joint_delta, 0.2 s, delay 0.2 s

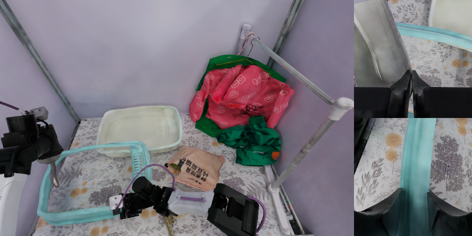R joints 63 108 61 17 -29 -29, 158 170 103, -10 90 -43, 95 21 22, 33. L joints 8 75 95 -61 -6 -7, 317 370 339, 73 24 -64, 32 -95 0, 3. Camera -54 -48 873, 67 -3 -74, -5 -100 -1

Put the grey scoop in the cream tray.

R586517408705636506467 L499497521511479493497
